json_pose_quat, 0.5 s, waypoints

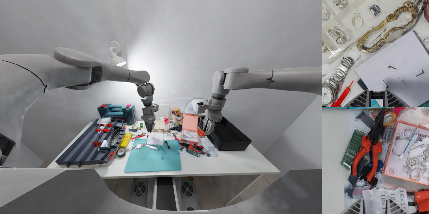R 189 -269 155, 0 0 -100, 100 -4 0, 26. L 271 108 77, 3 0 -100, -58 -82 -2, 16. Base. Camera -238 24 585, 86 0 -50, 0 -100 0
{"right": {"position": [0.189, -0.269, 0.155], "rotation": [0.001, -0.720, -0.694, 0.001], "gripper": 0.026}, "left": {"position": [0.271, 0.108, 0.077], "rotation": [0.007, -0.953, 0.304, -0.016], "gripper": 0.016}, "base": [0.000, 0.000, 0.000]}

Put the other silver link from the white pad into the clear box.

{"right": {"position": [0.189, -0.270, 0.155], "rotation": [0.000, -0.720, -0.694, 0.001]}, "left": {"position": [0.319, 0.083, 0.069], "rotation": [0.018, -0.856, 0.515, -0.032], "gripper": 0.011}}
